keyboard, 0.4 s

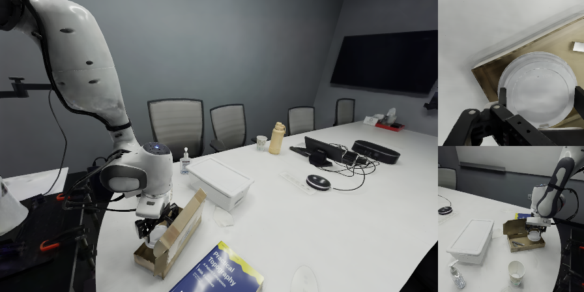R -178 559 433, -7 100 1, 73 4 68, 74. Camera 648, 3 42 91, 100 -6 0

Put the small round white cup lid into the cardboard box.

> f6 e1 x40
